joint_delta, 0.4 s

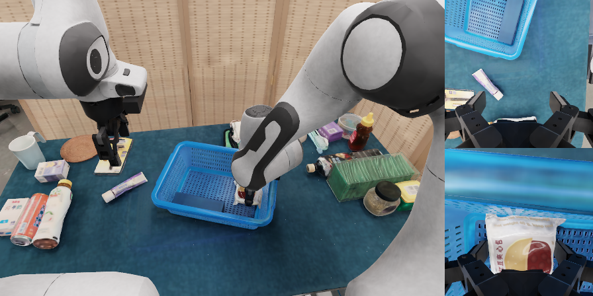R joints 9 20 12 -143 -12 162 88, 429 -66 19, 0 0 -100, -98 19 0, 85. L joints -1 -42 1 -152 1 113 44, 339 253 322, 4 1 -100, -100 -1 -4, 85. Camera -106 46 737, 72 -3 -69, -4 -100 0

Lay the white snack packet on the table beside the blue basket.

R500503499504500500500499
